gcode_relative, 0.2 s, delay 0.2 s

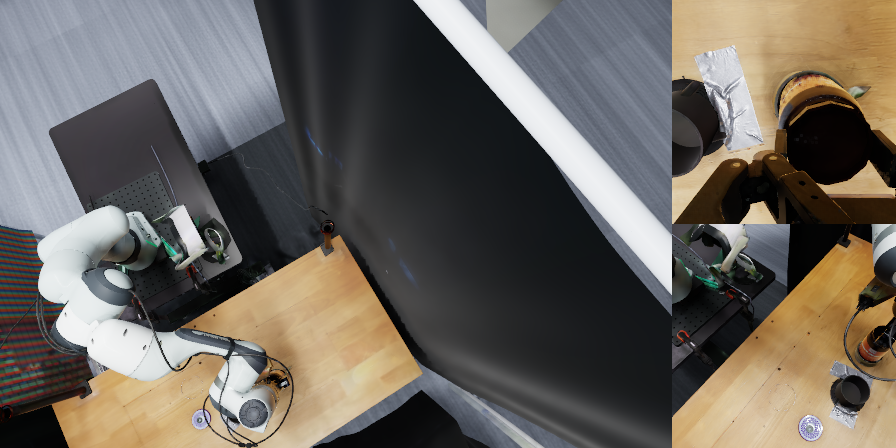R 643 262 128, -3 -1 -100, 1 100 -1, 61. Camera 535 555 1539, -19 10 -98, 46 89 0

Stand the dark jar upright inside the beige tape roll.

G91 G1 X0.4 Y-0.2 Z0.7 A-0.4 B0.0 C0.0 S88.0
